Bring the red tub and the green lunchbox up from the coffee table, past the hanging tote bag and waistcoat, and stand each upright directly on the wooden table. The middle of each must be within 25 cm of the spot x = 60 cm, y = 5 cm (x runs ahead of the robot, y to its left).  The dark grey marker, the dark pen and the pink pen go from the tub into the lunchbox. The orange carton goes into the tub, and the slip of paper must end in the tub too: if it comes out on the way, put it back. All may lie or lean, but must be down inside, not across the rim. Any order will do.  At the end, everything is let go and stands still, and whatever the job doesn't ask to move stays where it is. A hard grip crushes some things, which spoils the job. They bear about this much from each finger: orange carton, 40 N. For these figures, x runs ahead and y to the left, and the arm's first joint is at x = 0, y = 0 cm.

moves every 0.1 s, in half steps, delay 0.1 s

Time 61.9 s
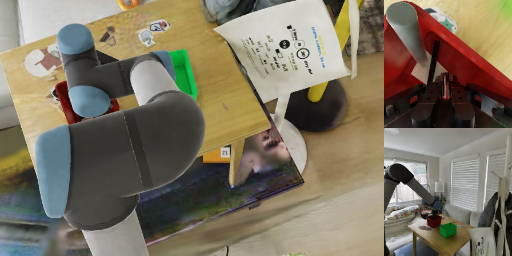C564 R438796402498599490589497454005

R499388504
R500380503
R499378501
R499390501
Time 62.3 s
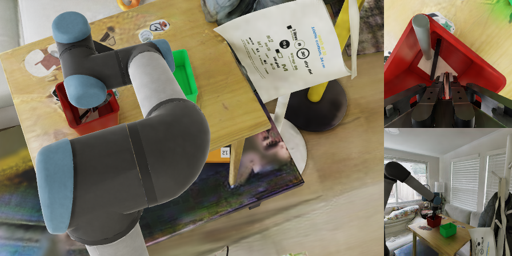C564 R438784402498599490589497454005

R499400501
R499420501
R499436501
R499456501
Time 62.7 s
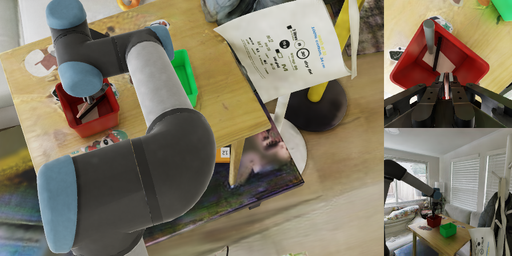C564 R438774402498599490589497454005

R500470503
R500480503
R499486504
R499490504
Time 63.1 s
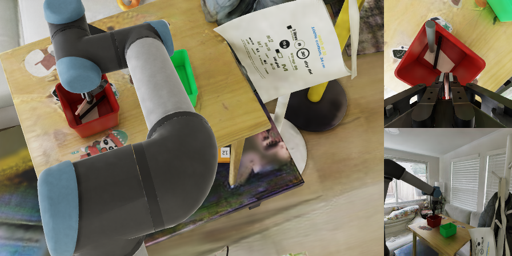C564 R438772402498599490589497454005

R499490504
R499492501
R499494501
hold
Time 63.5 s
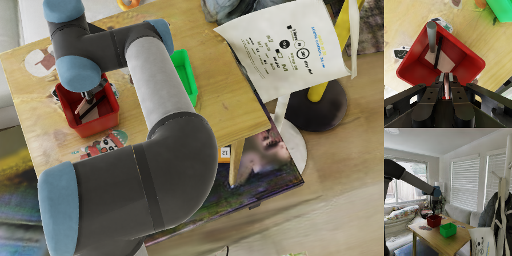C564 R438771402498599490589497454005

hold
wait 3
R528504517500502500495
R600512556500508494495
R695520600500516492495
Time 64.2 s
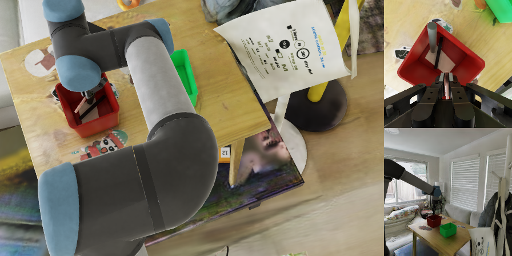C564 R439770403498600491589497454005

R684520591500516492495
R749526606500520489495
R694522576499516490495
R725524573496518490495
